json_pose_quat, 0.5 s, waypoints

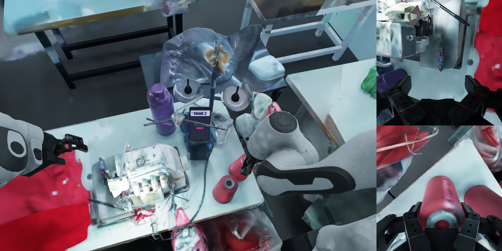R 342 -122 132, 8 8 -99, -77 64 -1, 59. L 473 438 252, 3 -39 -92, -8 92 -39, 85. Camera 53 176 1048, 47 -13 -87, -27 -96 0
{"right": {"position": [0.342, -0.122, 0.132], "rotation": [0.051, -0.422, 0.905, 0.019], "gripper": 0.059}, "left": {"position": [0.473, 0.438, 0.252], "rotation": [0.008, -0.042, 0.979, -0.200], "gripper": 0.085}}

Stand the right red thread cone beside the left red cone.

{"right": {"position": [0.341, -0.121, 0.133], "rotation": [0.050, -0.422, 0.905, 0.019], "gripper": 0.085}, "left": {"position": [0.473, 0.439, 0.252], "rotation": [0.008, -0.040, 0.979, -0.201]}}
